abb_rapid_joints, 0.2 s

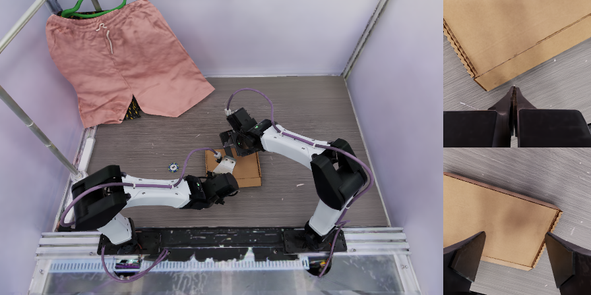R joints 39 99 68 -32 8 16, 305 -77 77, 44 17 -88, 36 -93 -1, 84. L joints -70 93 47 -15 -28 -37, 172 7 40, 59 -26 -77, -42 -91 -2, 0. Camera -170 -9 944, 50 0 -87, -1 -100 -1
T_ROB_R: MoveAbsJ [38.6,98.6,67.6,-32.0,8.4,16.2], vmax, fine, tool0;
T_ROB_R: g_MoveTo 84.1;
T_ROB_L: MoveAbsJ [-70.1,92.6,47.2,-14.7,-28.2,-37.2], vmax, fine, tool0;
T_ROB_L: g_MoveTo 0.0;

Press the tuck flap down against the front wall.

T_ROB_R: MoveAbsJ [34.0,118.1,94.9,-52.0,7.8,25.5], vmax, fine, tool0;
T_ROB_R: g_MoveTo 84.9;
T_ROB_L: MoveAbsJ [-69.9,98.5,56.0,-21.4,-25.6,-38.7], vmax, fine, tool0;
